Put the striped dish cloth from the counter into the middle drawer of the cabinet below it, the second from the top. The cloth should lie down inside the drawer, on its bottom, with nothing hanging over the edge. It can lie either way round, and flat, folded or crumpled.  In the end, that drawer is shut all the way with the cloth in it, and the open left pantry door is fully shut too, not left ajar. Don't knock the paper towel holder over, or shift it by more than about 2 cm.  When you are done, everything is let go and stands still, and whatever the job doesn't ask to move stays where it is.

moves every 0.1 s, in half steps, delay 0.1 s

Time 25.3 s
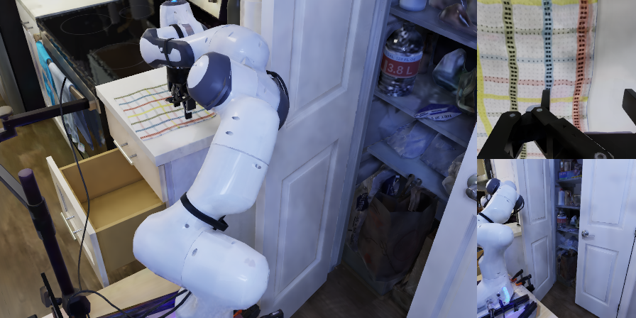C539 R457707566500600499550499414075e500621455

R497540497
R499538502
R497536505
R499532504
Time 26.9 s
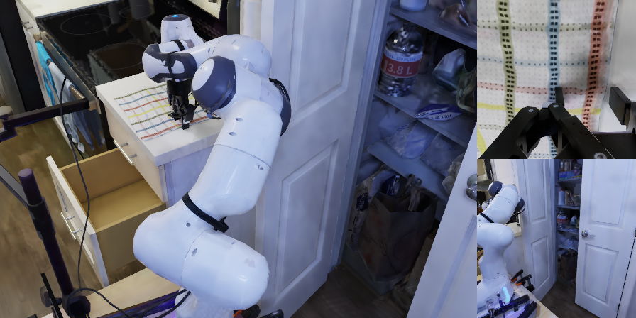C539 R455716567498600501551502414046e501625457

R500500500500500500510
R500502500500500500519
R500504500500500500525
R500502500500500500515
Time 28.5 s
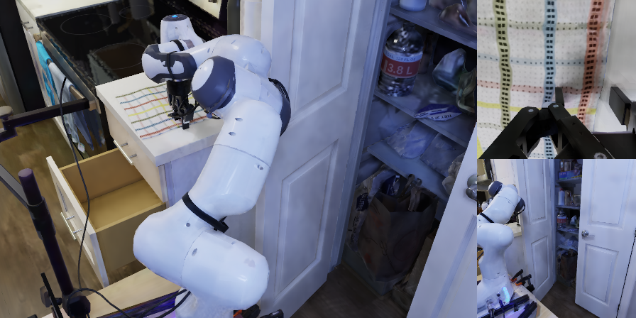C539 R455716567498600501551502414050e501625457

R498530500497502497460e491518513
R501532496495502497463
R502530491493502498472e491520513
R500530494493502498483
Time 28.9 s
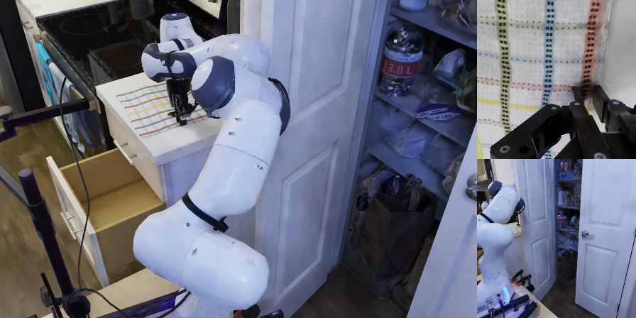C539 R455715567499600502551503414013e501625457

R498530499496500499491
R498528499496500499491
R498528499496500499491
R498528499
R498528499
R498528499
R498528499
R498528499
R498530499
R498532499
R498534499
R500500500500500500491
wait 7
R500486500
R500470500
R497438497504504501491
R494406491507508502491
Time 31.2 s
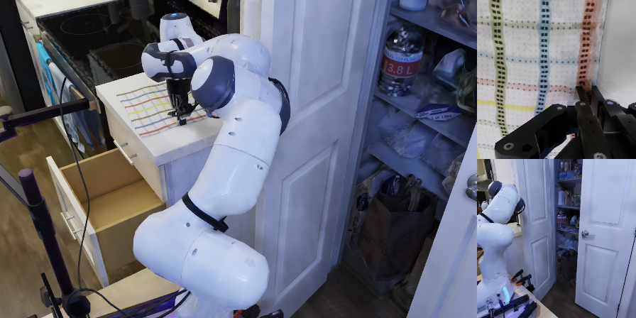C539 R455715567499600502550502414009e501624456

R488376478518518506491
R483358463527526510491
R479356448532532513491
R483362434533534510491
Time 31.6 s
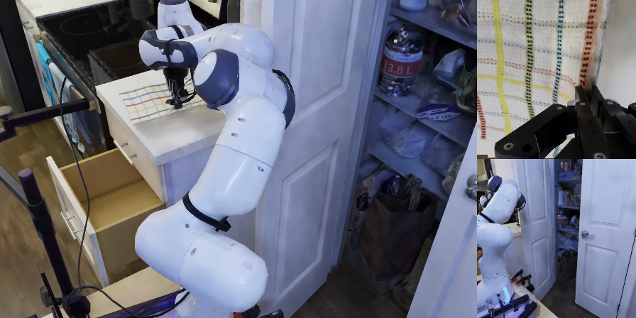C539 R452698569494599513543515411009e503616451

R486372429533536508491e473360358
R486380427531538509491e449366354
R485386434531542507491
R484388438528546505491
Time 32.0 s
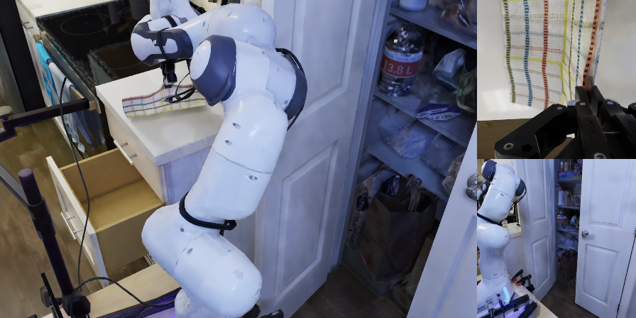C539 R447677564488594533525535410009e503601435

R483396449526550506491
R481402455524552506491
R477410467520554507491
R475416475518554506491
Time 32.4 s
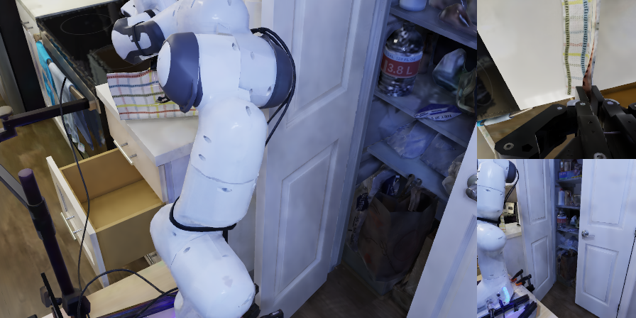C539 R441660559489587547502548412009e492589419

R474424486514556507491
R471428493514558505491
R467428498514558507491
R461422501513558509491
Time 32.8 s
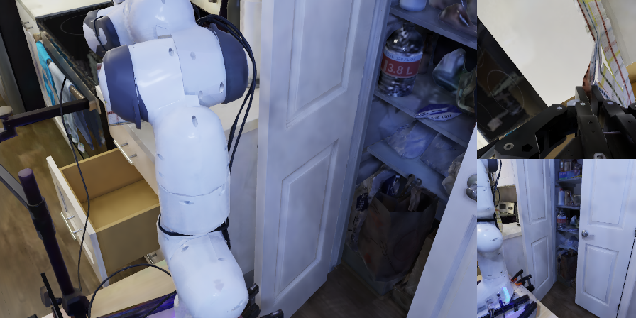C539 R435649556496584555477553418009e474585409

R457418502510556514491
R455418501506556517491
R449432501496544524491
R440446499485532533491
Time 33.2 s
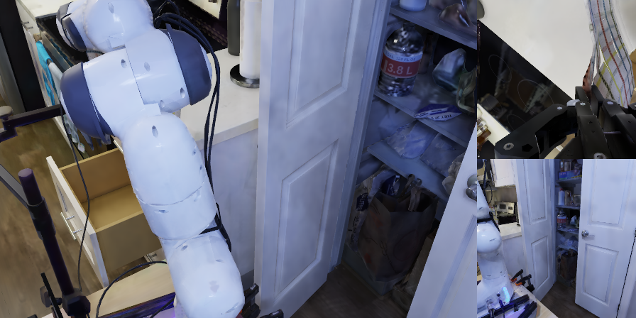C539 R429639557504581559453554430009e462586405

R440468499476518537491
R444480500471506542491
R446486499468498543491
R444488498468492543491
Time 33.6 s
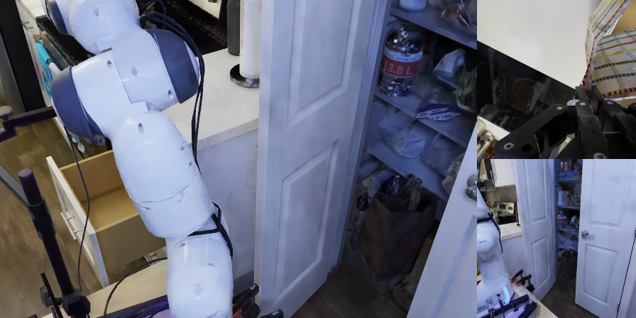C539 R421636557494586551437536432009e457588408

R440488499469488543491
R434488500469486543491
R430490501471484542491
R429492503471484542491
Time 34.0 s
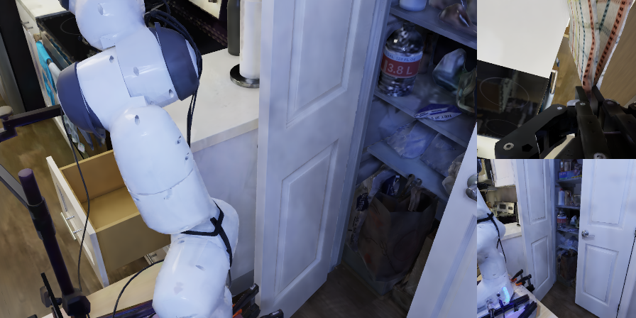C539 R415636556472589536433509427009e457590415

R427492504473484542491
R427492504473484542491
R429490503475484541491
R435488504478484536491
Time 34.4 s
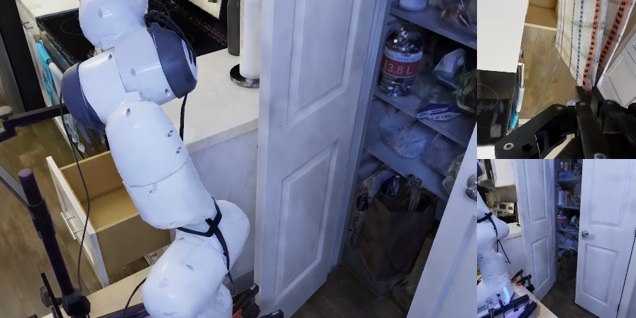C539 R407637555452585521436482425009e455594422

R441486504483484531491
R453484503491486521491
R457482502492486518491
R456480499492486518491
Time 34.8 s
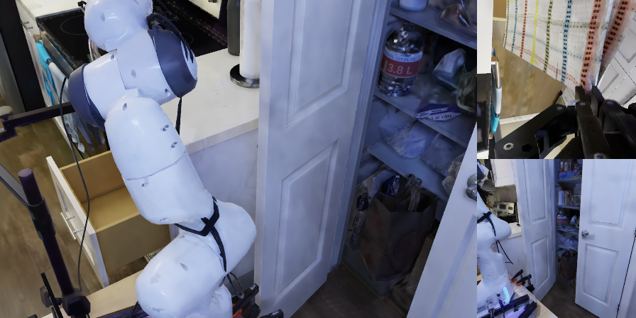C539 R402638556440579512441466426009e455598429

R456478497493486520491
R458480498491488523491
R458482498491488523491
R465480499494488518491
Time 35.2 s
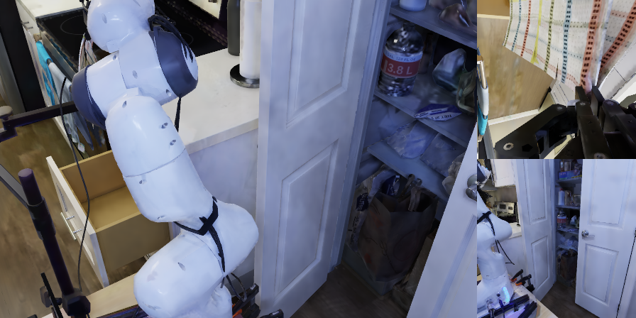C539 R399638556433574507446458427009e455600432

R471480499497490511491
R475478498500490508491
R476476496501490506491
R476476494501490506491
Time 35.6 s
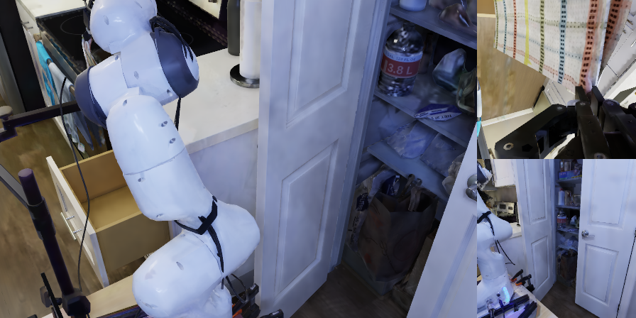C539 R398638556431572504448454428009e455601434

R478476493501492506491
R483482496501494506491
R490490500501496504491
R496496501
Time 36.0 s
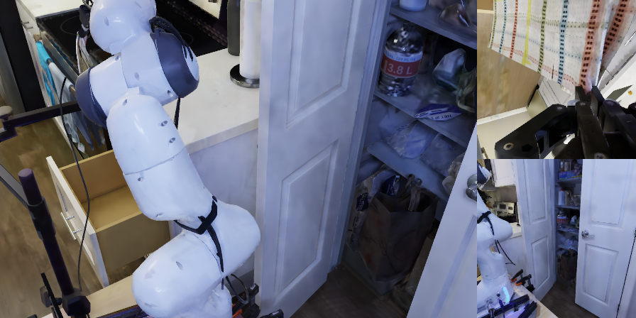C539 R395636556429570502451453426009e455602435

hold
hold
hold
hold
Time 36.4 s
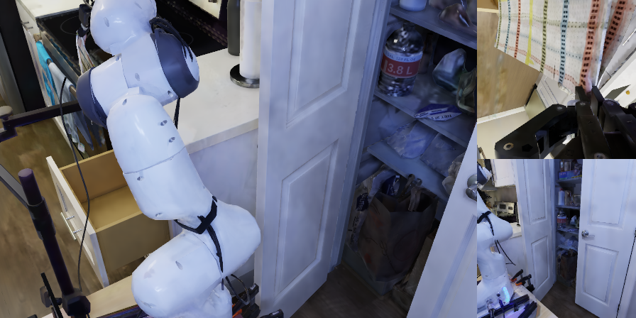C539 R395635556428570502452453426009e455603436

hold
hold
hold
hold
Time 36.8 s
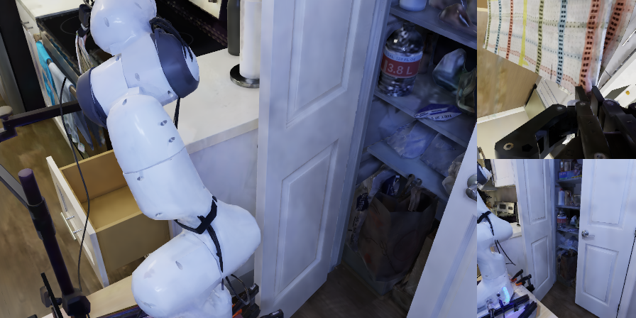C539 R395635556428570502452453426009e455603436

hold
hold
hold
hold
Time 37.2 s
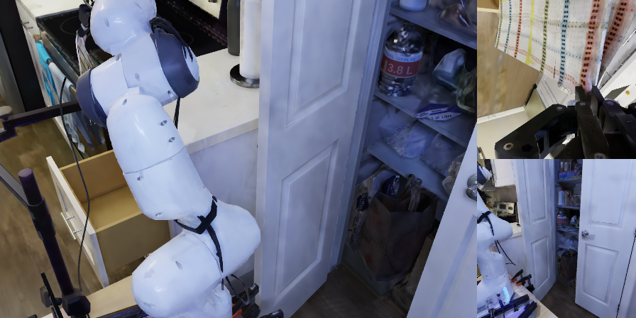C539 R395635556428570502452453426009e455603436

hold
hold
hold
hold
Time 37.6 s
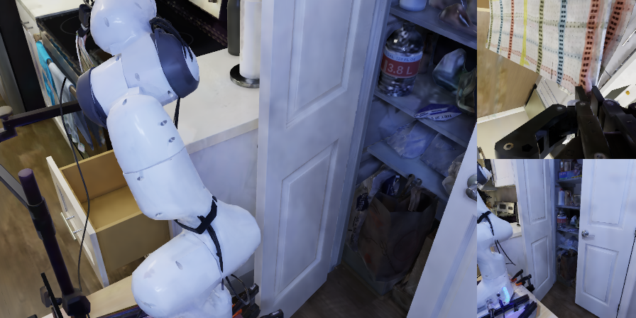C539 R395635556428570502452453426009e455603436

hold
hold
hold
hold
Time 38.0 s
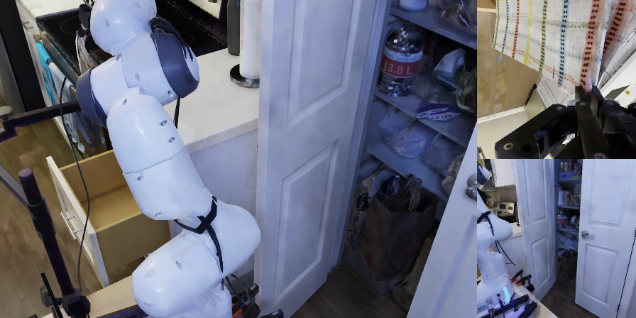C539 R395635556428570502452453426009e455603436

hold
hold
hold
hold
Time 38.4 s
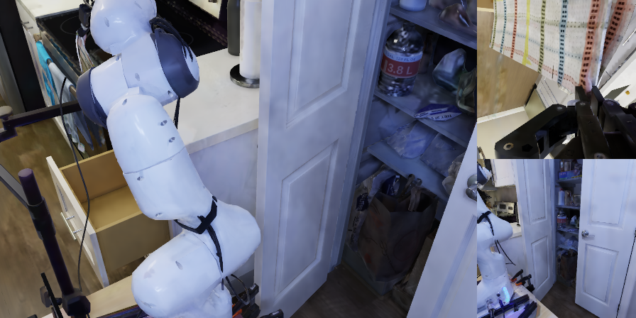C539 R395635556428570502452453426009e455603436

hold
hold
hold
hold
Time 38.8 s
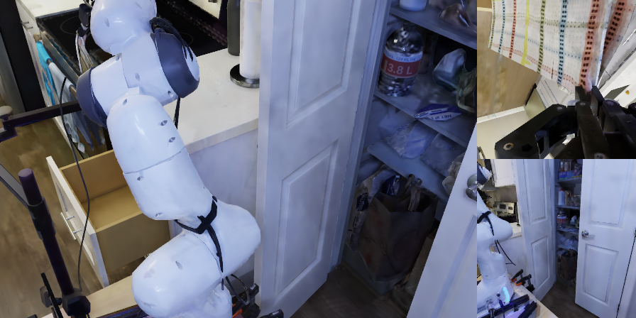C539 R395635556428570502452453426009e455603436

hold
hold
hold
hold
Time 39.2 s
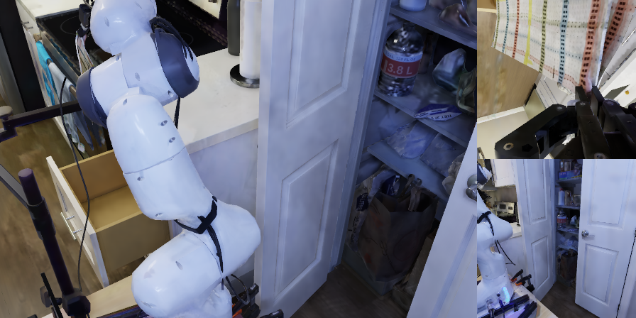C539 R395635556428570502452453426009e455602436

hold
hold
hold
hold
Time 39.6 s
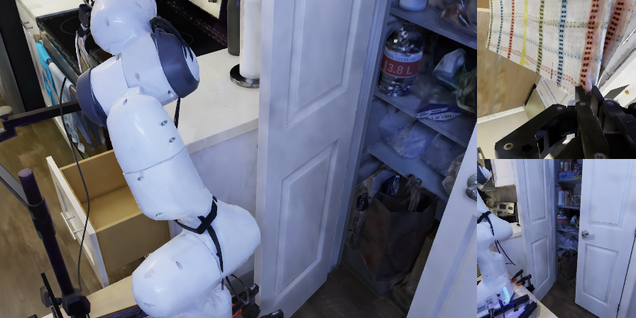C539 R395635556428570502452453426009e455602436

R502498501501500498491e499498496
R508488500505502495491e501490487
R520474497510506489491e506478474
R537458491515510484491e512464456
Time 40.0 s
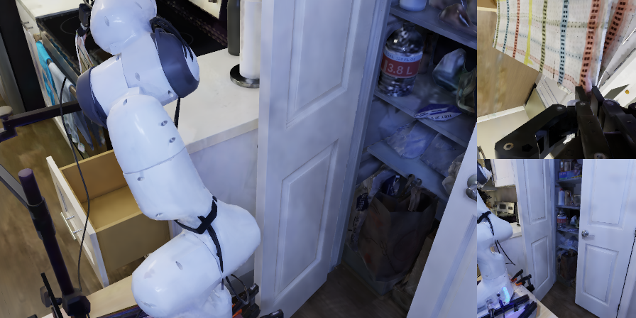C539 R395634556428570503452454426009e456602435

R553442483517512479491e520450439
R570428476519516477491e532442424
R588420472521518476491e547436416
R602416470521522478491e564434408
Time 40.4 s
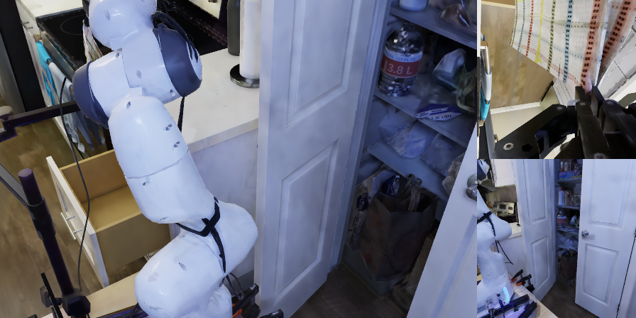C539 R403626555437576515444468424009e458596428

R614420471524522480491e581436405
R621432472525520483491e599442409
R624448475523518486491e617452415
R618468479522514488491e630464428
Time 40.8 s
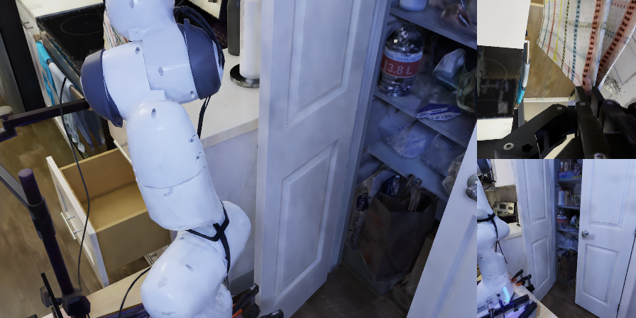C539 R420614554449580532433487427009e468588416

R610490485522510490491e642478442
R589510492521504493491e651492460
R564536499520498497491e658508481
R536558503517492502491e657524502
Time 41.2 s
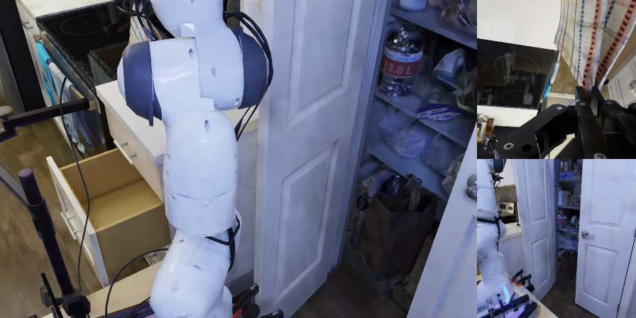C539 R438612553458579545429502430009e485584408

R508570506517488504491e651536520
R483576506516484506491e641548535
R460576506516480508491e625554547
R447570503515480509491e608558553
